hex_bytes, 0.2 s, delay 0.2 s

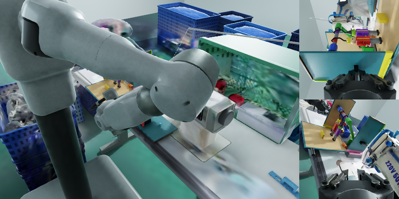R -80 567 808, 11 43 90, 84 -51 15, 23. L -246 602 1217, 97 0 -25, 0 100 -1, 11. Camera 711, 0 58 82, 100 0 0

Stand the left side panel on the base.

800800800800800800BBD8027FF806800800800FFF
